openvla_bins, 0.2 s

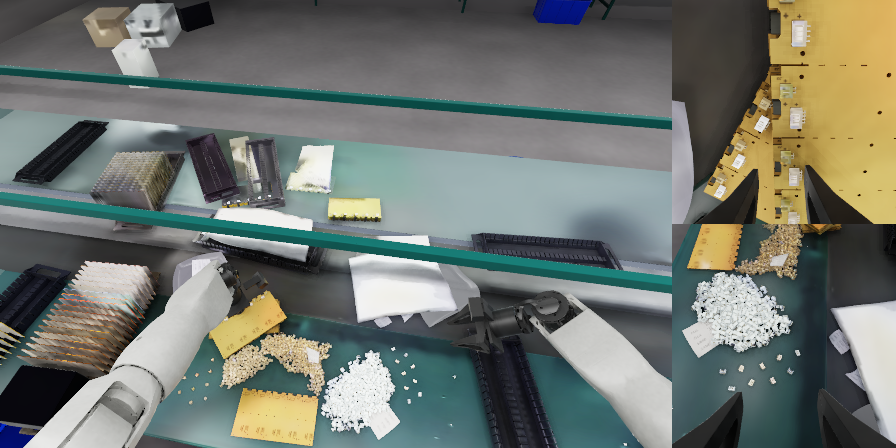R 275 254 772, -77 37 52, 7 -76 65, 47. L -295 251 992, -5 56 83, 58 69 -43, 28. Base. Camera 965, 0 -66 -76

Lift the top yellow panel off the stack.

128 128 128 128 128 128 133 128 131 129 127 128 128 81 128 128 128
